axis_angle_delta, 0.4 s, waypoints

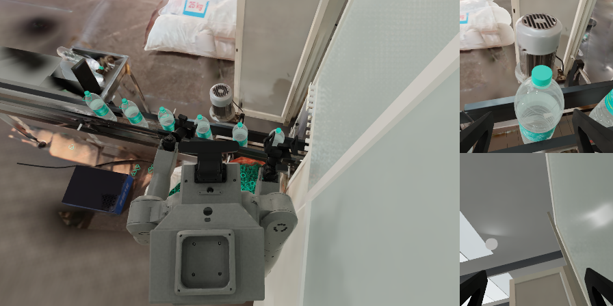R 291 -278 705, 30 -17 94, -6 -99 -16, 89. L 599 151 355, 83 -42 -37, -44 -90 3, 71. Camera -189 -46 1488, 47 -2 -89, -2 -100 1

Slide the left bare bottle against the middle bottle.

right position: 0.1 0.1 -0.2; rotation: -0.56 0.80 0.22 0.3
left position: 1.3 -0.9 -0.3; rotation: -0.30 -0.20 -0.93 0.4; gripper: 7.2
